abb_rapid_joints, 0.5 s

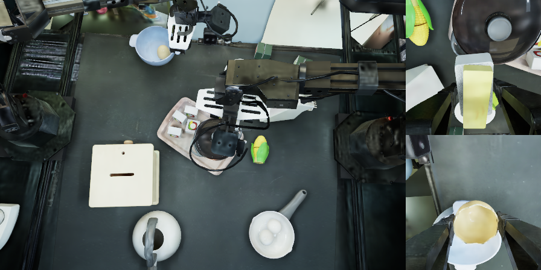R joints 30 23 -7 1 71 34, -242 -68 114, -4 3 -100, 100 -7 -4, 38. L joints -4 15 0 0 80 -88, -33 70 139, 1 8 -100, -11 -99 -8, 36. Camera 162 7 754, -22 -1 -97, -6 100 0
T_ROB_R: MoveAbsJ [29.9,22.9,-7.2,1.3,70.8,34.2], vmax, fine, tool0;
T_ROB_R: g_MoveTo 38.2;
T_ROB_L: MoveAbsJ [-4.0,14.7,-0.2,0.4,79.7,-88.3], vmax, fine, tool0;
T_ROB_L: g_MoveTo 35.6;

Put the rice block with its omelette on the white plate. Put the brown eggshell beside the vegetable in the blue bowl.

T_ROB_R: MoveAbsJ [38.9,16.0,9.5,5.0,66.3,52.4], vmax, fine, tool0;
T_ROB_R: g_MoveTo 27.3;
T_ROB_L: MoveAbsJ [-23.3,17.0,-1.3,-2.6,81.7,-108.2], vmax, fine, tool0;
T_ROB_L: g_MoveTo 25.5;
